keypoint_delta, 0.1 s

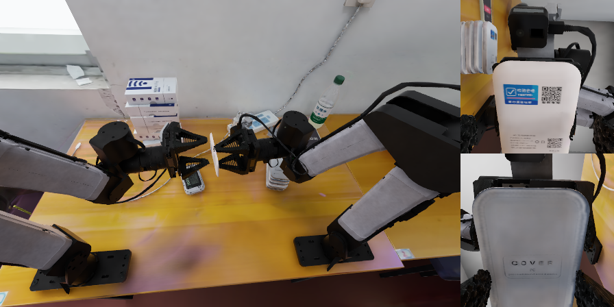R -6 374 286, -97 1 -23, 1 100 -2, 63. L -47 375 299, 98 1 22, 1 -100 3, 84. Camera 553, 4 78 62, 100 -6 0

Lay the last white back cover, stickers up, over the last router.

R500500500500506500500493501 L508501504498494500499503502
